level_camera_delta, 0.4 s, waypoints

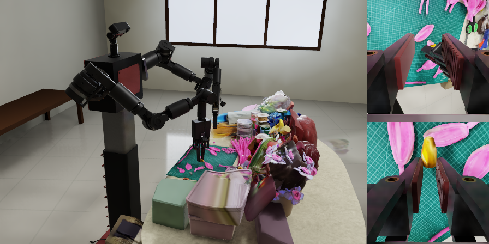R 92 843 1741, -1 100 0, -91 -1 -42, 14. L 173 685 1828, -6 86 -51, -11 -52 -85, 31. Camera 888, 0 34 94, 100 0 0

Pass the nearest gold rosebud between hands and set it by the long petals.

R502483501500500500498 L500500500500500500501
